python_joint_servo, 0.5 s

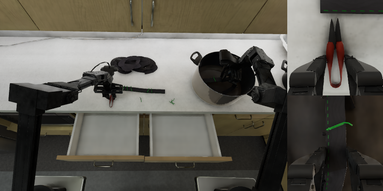R joints -18 64 -51 -168 -76 77, 561 -448 102, 6 18 -98, 98 -18 3, 27. L joints -15 54 -11 1 46 -14, 473 177 15, -1 0 -100, 0 -100 0, 24. Camera 97 -4 766, 46 -1 -89, 1 -100 1
right.servo_j([-0.315, 1.115, -0.884, -2.927, -1.329, 1.348])
right.gripper.move(0.027)
left.servo_j([-0.267, 0.938, -0.197, 0.017, 0.799, -0.238])
left.gripper.move(0.024)

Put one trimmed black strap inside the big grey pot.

right.servo_j([-0.310, 1.181, -0.888, -2.925, -1.276, 1.334])
right.gripper.move(0.015)
